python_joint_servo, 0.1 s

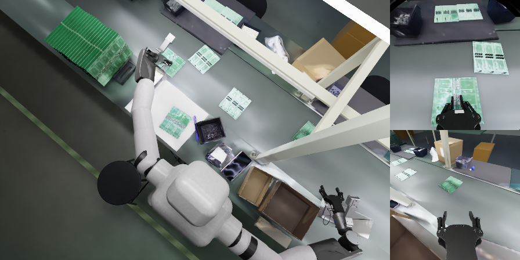R joints 1 53 22 -64 15 17 70, 460 -516 145, 68 43 -59, 51 -86 -4, 70. L joints -49 46 30 -20 -16 32 -44, 519 620 16, 46 0 -89, -2 -100 0, 19. Camera 66 52 1377, 16 12 -98, 63 -77 1
right.servo_j([0.016, 0.926, 0.388, -1.124, 0.255, 0.303, 1.214])
right.gripper.move(0.070)
left.servo_j([-0.855, 0.801, 0.522, -0.347, -0.275, 0.564, -0.767])
left.gripper.move(0.019)

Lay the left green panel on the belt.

left.servo_j([-0.881, 0.784, 0.531, -0.295, -0.262, 0.537, -0.773])
left.gripper.move(0.033)
